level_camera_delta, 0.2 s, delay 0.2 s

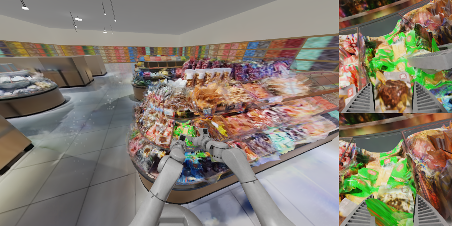R 193 601 559, -18 57 80, 98 15 11, 78. L 84 593 506, 16 56 81, 92 20 -32, 77. Base. Camera 1551, 0 55 84, 100 -1 0

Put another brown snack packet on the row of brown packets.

R499500500500499500486 L499501500500499500486 B500500500
